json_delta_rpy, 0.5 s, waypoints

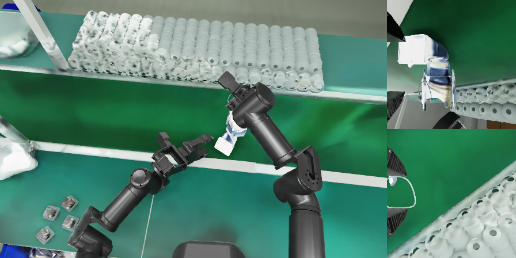R 733 -153 172, 53 13 -84, 67 -67 32, 45. L 553 -48 116, 51 -75 -42, 33 -28 90, 69. Camera 79 24 1096, 49 0 -87, -1 -100 0

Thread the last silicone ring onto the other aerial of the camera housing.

{"right": {"position": {"x": -1.9, "y": 1.2, "z": -7.5}, "rotation": {"roll": 0.0, "pitch": -0.1, "yaw": 0.0}, "grip": 0.37}, "left": {"position": {"x": 0.1, "y": 0.1, "z": -0.2}, "rotation": {"roll": 0.0, "pitch": 0.1, "yaw": 0.0}, "grip": 0.74}}
